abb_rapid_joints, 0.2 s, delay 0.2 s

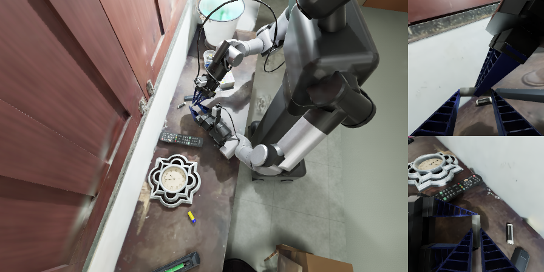R joints -19 -20 25 -111 -30 57 -99, 437 -2 103, 58 58 -57, 71 -71 0, 13. L joints -41 37 -85 -69 -114 54 -55, 437 7 98, 66 -74 13, -65 -65 -39, 50. Camera 381 541 964, 1 -39 -92, -100 -1 0
T_ROB_R: MoveAbsJ [-19.4,-20.4,24.7,-111.5,-30.2,57.5,-98.7], vmax, fine, tool0;
T_ROB_R: g_MoveTo 13.3;
T_ROB_L: MoveAbsJ [-40.6,37.2,-84.8,-68.9,-113.9,53.7,-55.4], vmax, fine, tool0;
T_ROB_L: g_MoveTo 49.5;

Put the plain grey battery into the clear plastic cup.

T_ROB_R: MoveAbsJ [-19.5,-20.7,24.9,-111.4,-30.3,57.2,-98.4], vmax, fine, tool0;
T_ROB_R: g_MoveTo 0.0;
T_ROB_L: g_MoveTo 40.5;
